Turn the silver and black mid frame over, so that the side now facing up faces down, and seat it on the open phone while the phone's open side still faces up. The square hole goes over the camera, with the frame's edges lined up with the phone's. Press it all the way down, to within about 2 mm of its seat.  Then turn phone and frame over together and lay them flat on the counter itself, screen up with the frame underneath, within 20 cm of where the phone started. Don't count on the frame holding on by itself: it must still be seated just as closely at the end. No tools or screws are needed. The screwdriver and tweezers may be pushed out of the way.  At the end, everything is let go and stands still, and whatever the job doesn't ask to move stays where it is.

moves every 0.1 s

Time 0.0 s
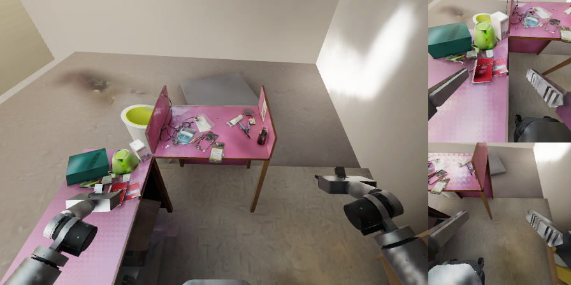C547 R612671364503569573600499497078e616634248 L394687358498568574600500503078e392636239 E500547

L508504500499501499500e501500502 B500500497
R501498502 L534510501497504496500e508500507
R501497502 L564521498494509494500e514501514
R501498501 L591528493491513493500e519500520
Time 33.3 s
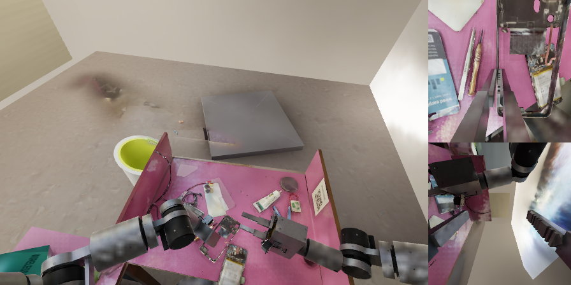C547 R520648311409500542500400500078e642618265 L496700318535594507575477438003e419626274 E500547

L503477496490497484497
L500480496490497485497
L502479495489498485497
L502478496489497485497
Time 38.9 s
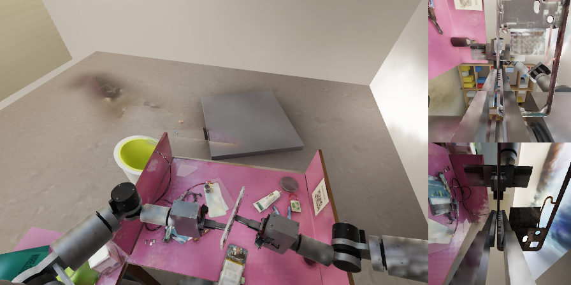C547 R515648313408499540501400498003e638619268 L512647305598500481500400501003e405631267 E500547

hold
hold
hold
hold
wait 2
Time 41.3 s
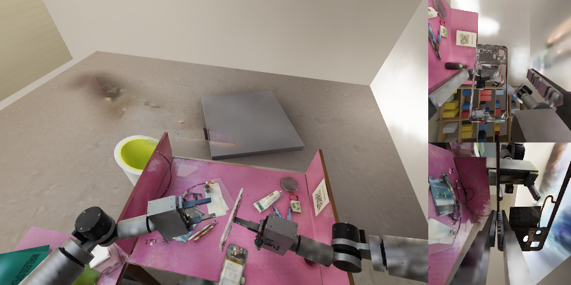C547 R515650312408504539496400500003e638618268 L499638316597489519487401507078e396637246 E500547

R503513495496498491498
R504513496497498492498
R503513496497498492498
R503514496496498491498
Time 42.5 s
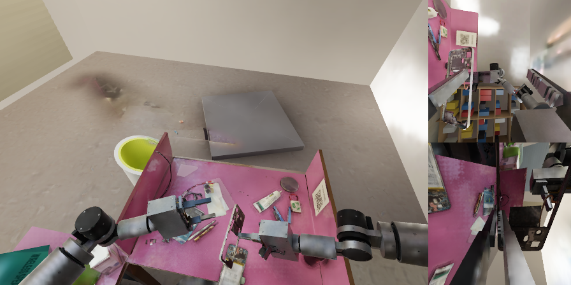C547 R520667306414544527459410516003e642612274 L499638316597489519487401507078e396637246 E500547

R503514495496498491498
R502511496496499493498
R502511496496500493498
R503513495496499491498
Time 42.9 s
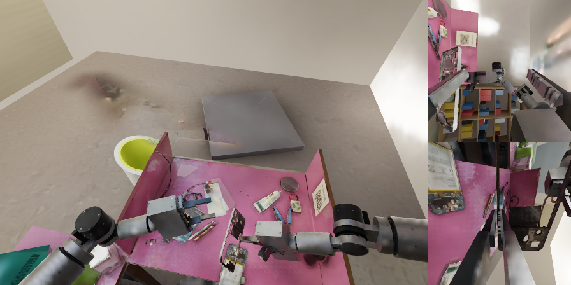C547 R521672305421557522446418520003e640612276 L499638316597489519487401507078e396637246 E500547

R503513495496499490497
R502511496496499492498
R502510496496500493497
R503512495496500491497
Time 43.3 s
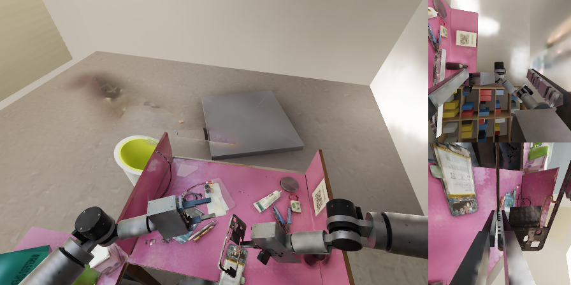C547 R522676303428567518437426525003e637612278 L499638316597489519487401507078e396637246 E500547

R503514494496499490497
R501510496497499492497
R501510496497500492497
R502512495497500491497
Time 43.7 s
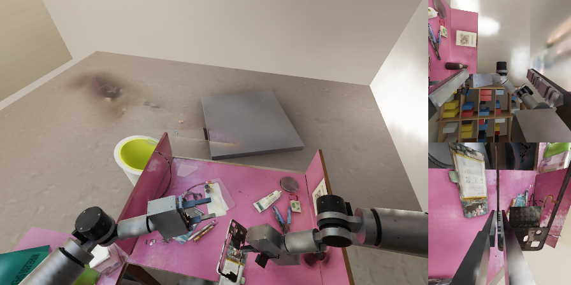C547 R523682300439578513427438528003e631613282 L499638316597489519487401507078e396637246 E500547

R502513495497500490497
R502510496497500492497
R501509496497500492497
R502512495497500490497
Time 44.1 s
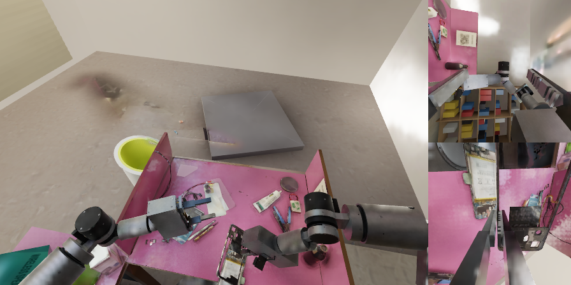C547 R524687298451587509419450531003e624612285 L499638316597489519487401507078e396637246 E500547

R501513494497500490497
R500509496498500493497
R500508496498500493497
R502512495497500490497
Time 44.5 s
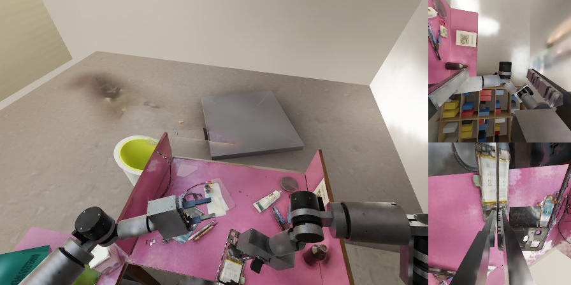C547 R525692296463593506413463533003e615612288 L499638316597489519487401507078e396637246 E500547

R501512495497500489497
R500508496498500493497
R500507496498500494497
R501509496498500492497
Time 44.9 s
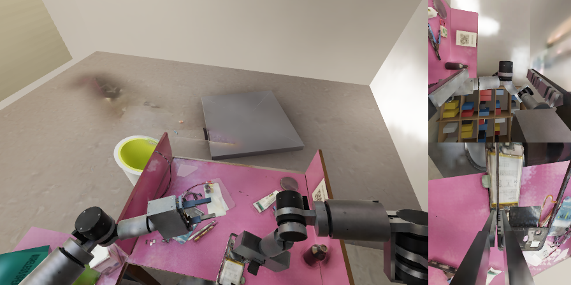C547 R526696295475597503409476534003e607611290 L499638316597489519487401507078e396637246 E500547

R500509497498500492497
R499507497499500493497
R500506496499500494497
R500504498499500497497
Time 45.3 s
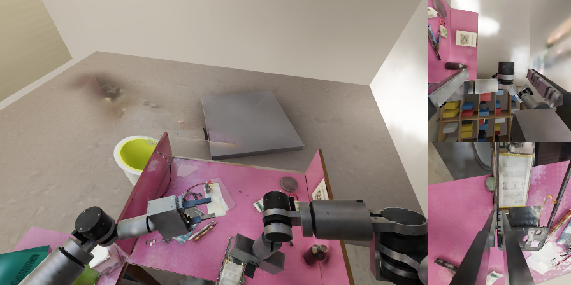C547 R526699294485599501408485535003e599610291 L499638316597489519487401507078e396637246 E500547

R499504498499500497497
R500505498499500496497
R500505498499499496497
R500505498499500496497
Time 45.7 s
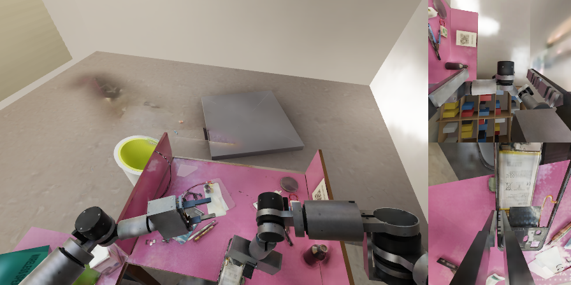C547 R526701293490600499407491535003e595610290 L499638316597489519487401507078e396637246 E500547

R499504497499500496497
R500504498499500496497
R500504499
R500503499500499498497
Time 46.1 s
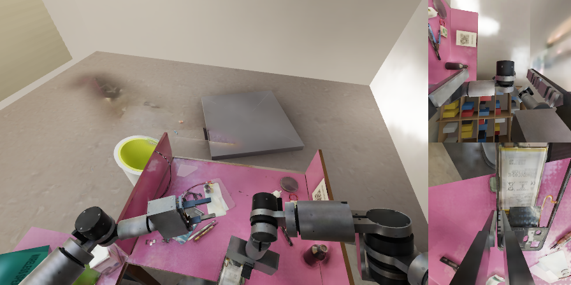C547 R526702293495600499407496535003e590610290 L499638316597489519487401507078e396637246 E500547

R500503498500499497497
R499503498
R500502499499500498497
R500502499
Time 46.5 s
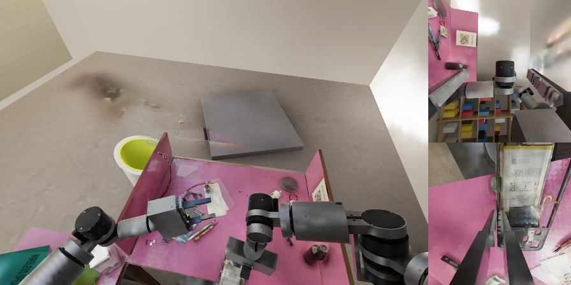C547 R526703293499600498406500535003e588609289 L499638316597489519487401507078e396637246 E500547

R499502499
R500502500
R500503500
R500503500
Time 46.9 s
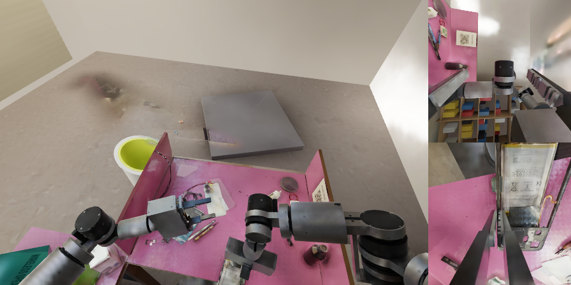C547 R527704292500600498406500535003e587610289 L499638316597489519487401507078e396637246 E500547

R500503500
R500503500
R500502499
R500503500
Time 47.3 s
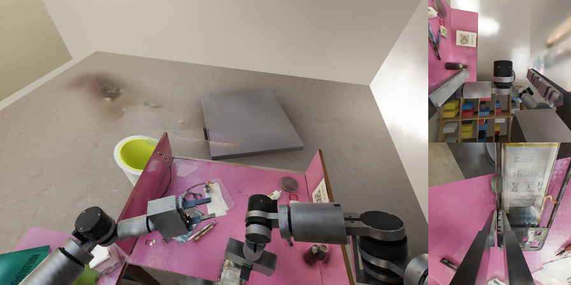C547 R527705292500600498406500535003e587610288 L499638316597489519487401507078e396637246 E500547

R500502500
hold
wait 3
R499502500
R499502500
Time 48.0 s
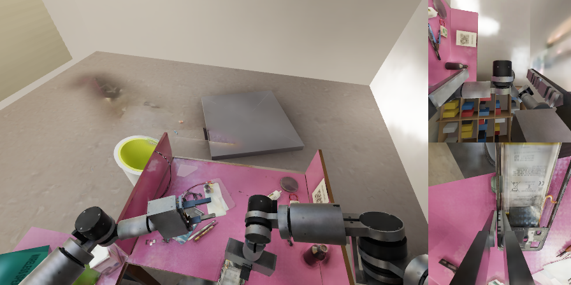C547 R527705292500600498406500535003e587610288 L499638316597489519487401507078e396637246 E500547

R499502499
R499503499
R499503499
R499502499500499500497
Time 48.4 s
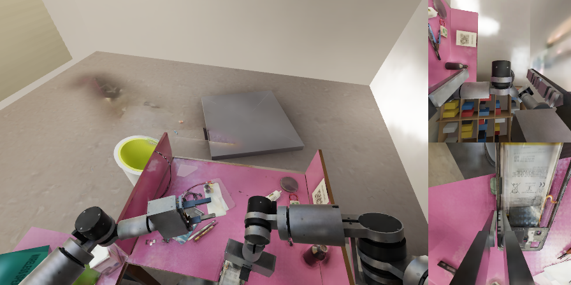C547 R526706292500600498406500535003e586610288 L499638316597489519487401507078e396637246 E500547

R499502500
R498503499
R498503499
R499502499
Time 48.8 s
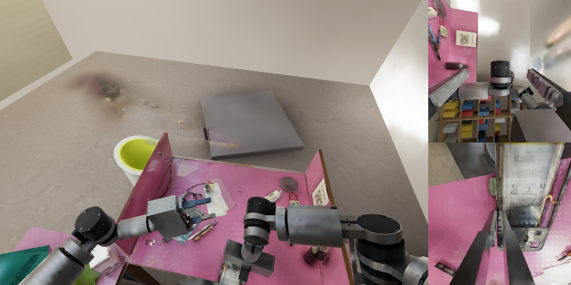C547 R526707292500600498406500534003e585611287 L499638316597489519487401507078e396637246 E500547

hold
R499502500
R500503500
R500503500
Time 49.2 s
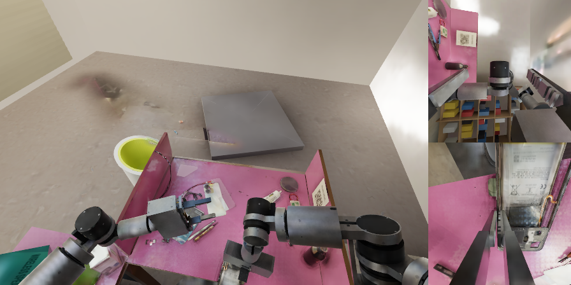C547 R526708292500600498406500534003e585611287 L499638316597489519487401507078e396637246 E500547

R500503500
R500503500
R500503500
R499502500
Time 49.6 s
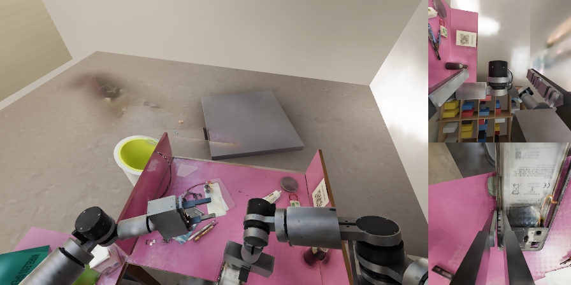C547 R526709292500600498406500534003e585611286 L499638316597489519487401507078e396637246 E500547

R499501500
R500502499
R500502499
R500502500
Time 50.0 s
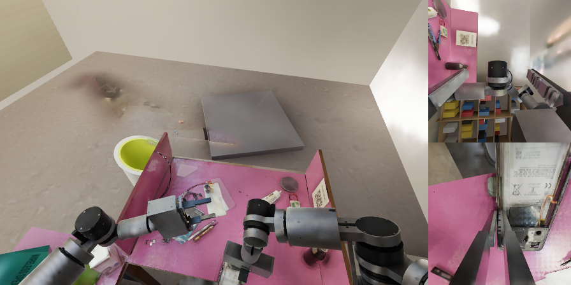C547 R526710292500600498406500534004e584611286 L499638316597489519487401507078e396637246 E500547

R500502500
hold
hold
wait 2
R500500500501499500514
